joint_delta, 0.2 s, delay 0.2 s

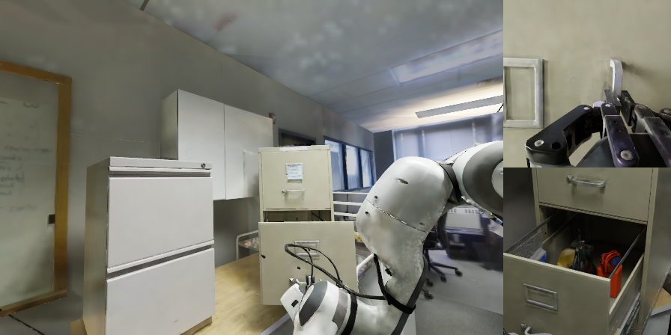R joints -12 -6 27 -155 -106 103 61, 502 -122 220, 57 -82 -2, -2 0 -100, 11. Camera 51 516 595, 77 -64 7, -64 -77 -3

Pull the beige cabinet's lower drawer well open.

R555445546445583481507489
